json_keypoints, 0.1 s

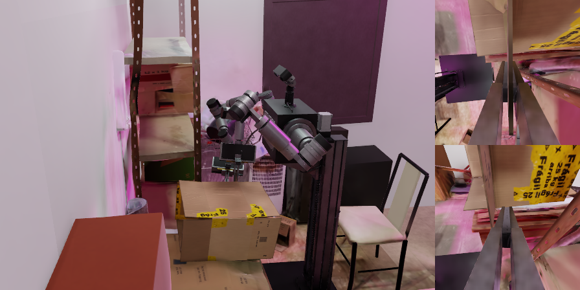R 292 24 180, 18 92 -36, 98 -15 10, 0. L 264 130 248, 11 31 -95, 99 -7 9, 3. Camera 527 1773 1033, -10 -93 -34, -99 11 0
{"right": {"points": [270.9, -85.7, 222.7, 282.3, 25.7, 178.7, 301.9, 22.7, 180.7]}, "left": {"points": [250.8, 92.9, 361.0, 275.4, 128.8, 248.6, 253.0, 130.5, 246.5]}}

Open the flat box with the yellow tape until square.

{"right": {"points": [270.6, -85.6, 222.8, 282.1, 25.9, 178.8, 301.8, 22.9, 180.8]}, "left": {"points": [248.5, 85.6, 358.4, 272.7, 124.6, 247.1, 252.9, 126.2, 245.1]}}
